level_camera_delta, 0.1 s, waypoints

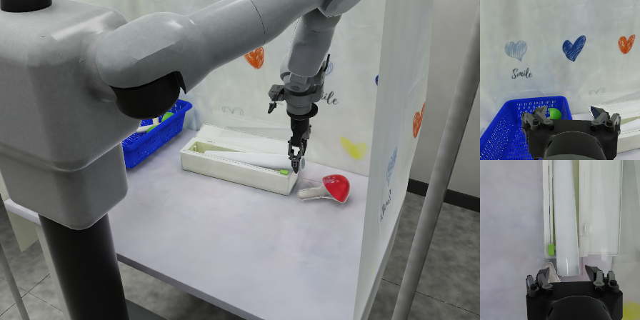R 166 741 1097, 7 99 15, 34 -16 93, 72. L -320 619 1218, 59 25 77, 79 0 -61, 89. Camera 840, 0 56 83, 100 0 0

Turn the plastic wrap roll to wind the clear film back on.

R497505491529494489501
